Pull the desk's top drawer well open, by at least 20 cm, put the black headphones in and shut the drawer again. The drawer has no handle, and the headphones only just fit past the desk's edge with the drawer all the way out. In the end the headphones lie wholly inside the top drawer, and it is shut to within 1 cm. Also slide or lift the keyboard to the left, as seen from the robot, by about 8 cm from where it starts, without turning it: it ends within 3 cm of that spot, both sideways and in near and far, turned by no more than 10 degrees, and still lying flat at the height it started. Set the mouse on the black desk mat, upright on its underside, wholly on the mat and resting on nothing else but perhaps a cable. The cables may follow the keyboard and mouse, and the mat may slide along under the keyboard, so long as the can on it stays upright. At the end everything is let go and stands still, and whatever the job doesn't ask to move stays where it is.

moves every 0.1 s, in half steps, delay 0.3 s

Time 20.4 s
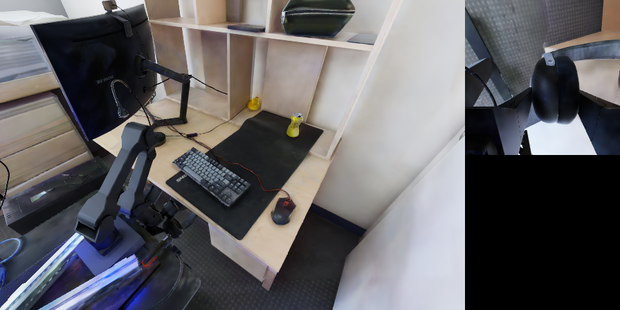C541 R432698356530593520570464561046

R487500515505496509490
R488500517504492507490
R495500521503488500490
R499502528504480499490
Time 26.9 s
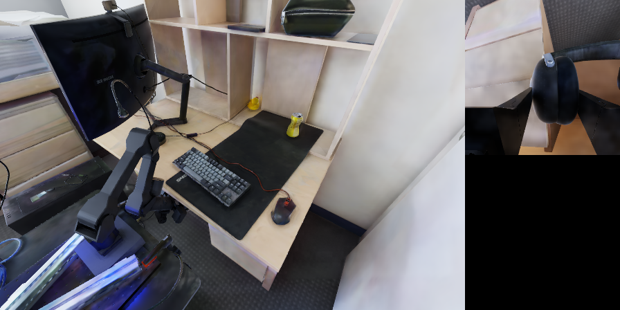C541 R447689384556566550437495577045

R488496481489494503490
R488496484490494501490
R489496486490494501490
R490498487489494503490
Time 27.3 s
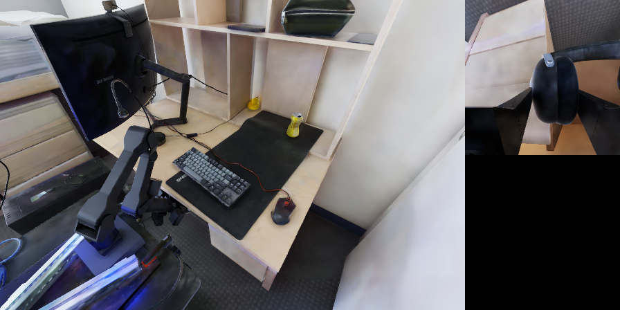C541 R445689380553570547435498576045

R490496490490492501490
R492496489490492501490
R493496490491492503490
R487498501493488501490
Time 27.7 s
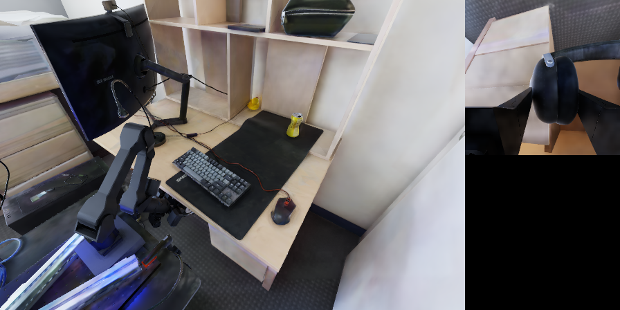C541 R443688377551574543433503574045

R481500510496482501490
R480498517499480501490
R480498517499480501490
R487498510499488501490
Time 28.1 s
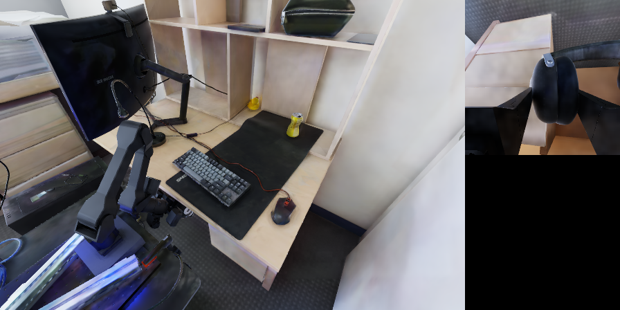C541 R442688375548577542428507569045

R494500503
hold
hold
hold
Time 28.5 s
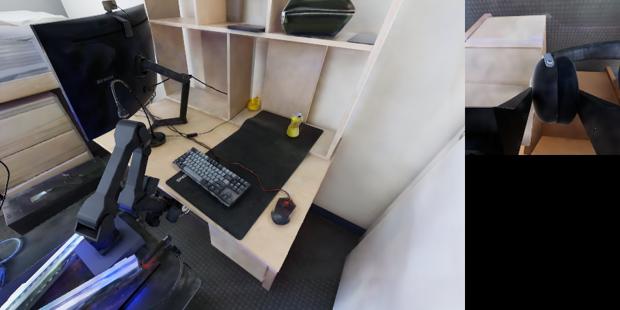C541 R438687378542578546421507561045

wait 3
R504506496501510504490
R512512489503520509490
R514516483505528514490
R516518479507532516490
R516520479508534517490
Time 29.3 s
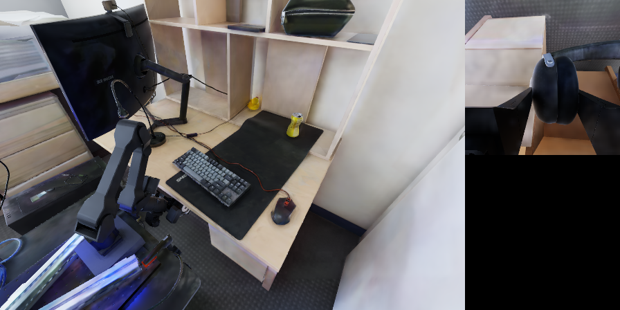C541 R439688378542579545423505564045

R515520478507534519490
R510518476507536519490
R508516476508536517490
R505514479511536520490
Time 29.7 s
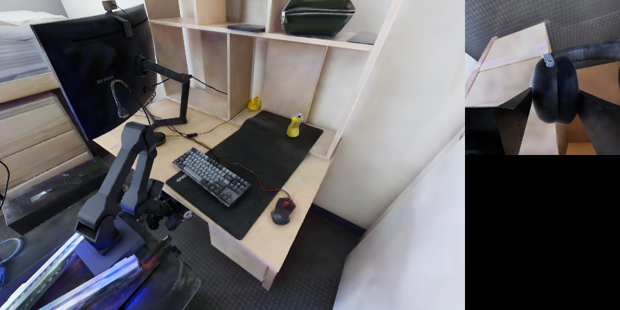C541 R442692373544581538440495579045

R503516477511536520490
R500514483512536521490
R496512484512534521490
R496508490514534517490
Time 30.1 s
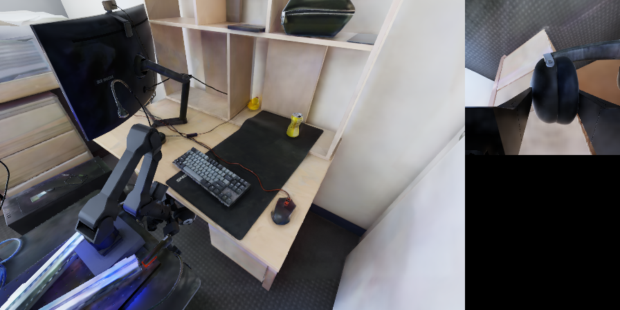C541 R444695368542585532463484591045

R494506494514532517490
R493506498515530519490
R493506501515528519490
R493504504515526516490
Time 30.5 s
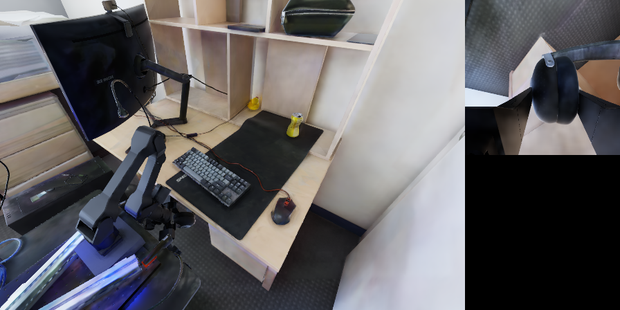C541 R443697365538587530489472595045

R491502505515526516490
R491502503512526516490
R490502501511526517490
R487500501510524516490
